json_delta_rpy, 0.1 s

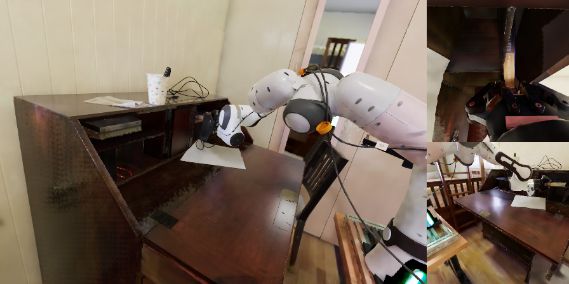R 797 -481 153, 72 -70 1, -1 0 100, 30. Camera 347 590 417, 33 -88 -33, -91 -40 15

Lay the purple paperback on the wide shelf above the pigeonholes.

{"arm": {"grip": 0.05}}
